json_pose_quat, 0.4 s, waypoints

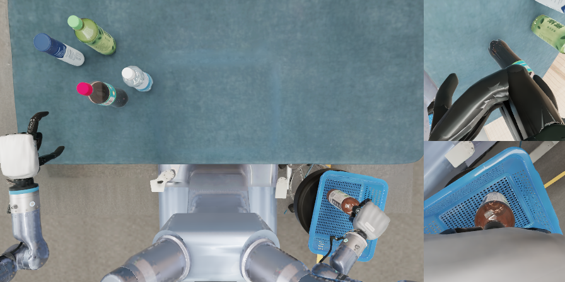R 21 -500 -38, -1 1 -100, 79 -61 -1, 29, tips -9 100 110, -25 128 133, -27 83 82, -42 84 70, -57 82 62. L 281 444 191, 45 -42 -79, 88 5 47, 95, tips 21 74 135, 32 156 133, 32 80 80, 44 82 66, 61 82 59. Camera 312 8 845, -7 2 -100, 3 -100 -2
{"right": {"position": [0.021, -0.500, -0.038], "rotation": [0.005, -0.899, -0.439, 0.002], "gripper": 0.029, "thumb": [-0.009, 0.100, 0.110], "index": [-0.025, 0.128, 0.133], "middle": [-0.027, 0.083, 0.082], "ring": [-0.042, 0.084, 0.070], "little": [-0.057, 0.082, 0.062]}, "left": {"position": [0.281, 0.444, 0.191], "rotation": [0.326, 0.687, 0.649, 0.020], "gripper": 0.095, "thumb": [0.021, 0.074, 0.135], "index": [0.032, 0.156, 0.133], "middle": [0.032, 0.080, 0.080], "ring": [0.044, 0.082, 0.066], "little": [0.061, 0.082, 0.059]}}

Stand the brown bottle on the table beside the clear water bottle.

{"right": {"position": [0.077, -0.512, 0.120], "rotation": [0.000, -0.840, -0.543, -0.002], "gripper": 0.000}, "left": {"thumb": [0.021, 0.073, 0.135]}}
